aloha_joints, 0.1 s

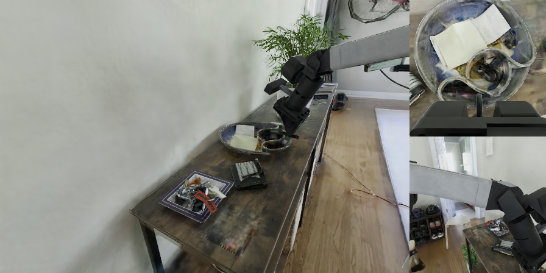R joints -29 121 106 -48 -5 -16, 425 -231 89, 45 -15 -88, -21 -98 6, 7. Camera 299 437 393, 53 -73 -43, -83 -56 -7
[-0.504, 2.110, 1.855, -0.832, -0.090, -0.288, 0.10]

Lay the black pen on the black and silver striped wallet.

[-0.443, 2.092, 1.850, -0.855, -0.137, -0.380, 0.00]
